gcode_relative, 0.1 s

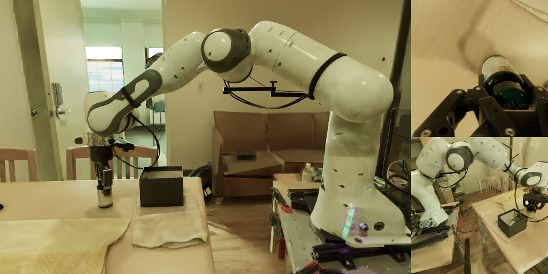R 740 -125 61, 0 3 -100, -72 69 2, 50. Camera 255 613 447, 16 -96 -23, -99 -16 0

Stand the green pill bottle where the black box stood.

G91 G1 X-0.1 Y0.0 Z0.3 A-0.2 B-0.1 C-0.1 S10.3
